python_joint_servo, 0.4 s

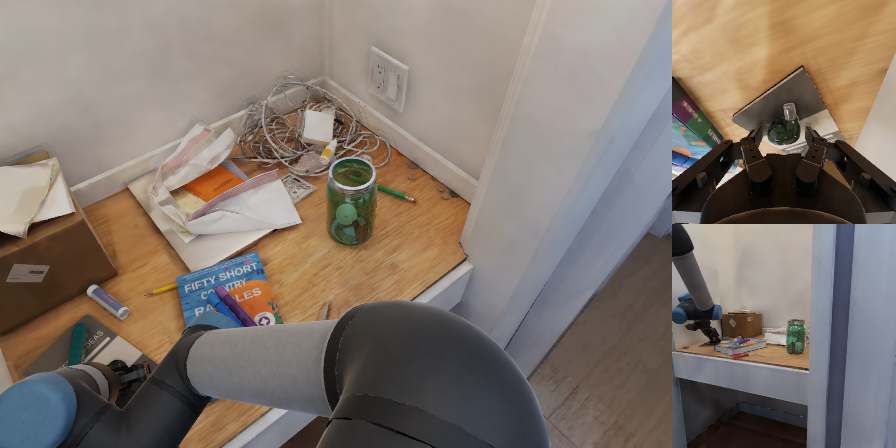R joints -136 -39 85 -158 -109 217, 534 582 28, 50 2 -86, -4 100 0, 66. Camera 145 342 759, 61 -20 -76, -32 -95 0
arm.servo_j([-2.378, -0.689, 1.478, -2.766, -1.910, 3.795])
arm.gripper.move(0.066)

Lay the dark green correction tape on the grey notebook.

arm.servo_j([-2.398, -0.850, 1.532, -2.667, -1.903, 3.775])
arm.gripper.move(0.085)
